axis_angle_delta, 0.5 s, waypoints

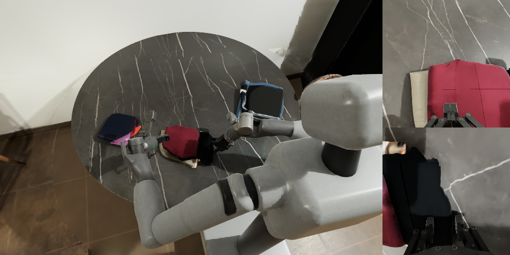R 376 134 27, 17 40 -90, -36 -82 -44, 31. L 471 343 70, 56 -50 -67, -37 -86 34, 0. Camera -163 372 1038, 56 -13 -82, -23 -97 0

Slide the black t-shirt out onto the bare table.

right position: 0.1 -0.1 -0.5; rotation: 0.00 -0.08 1.00 0.2; gripper: 1.6
left position: 0.0 -0.1 -0.8; rotation: -0.73 0.51 -0.45 0.1
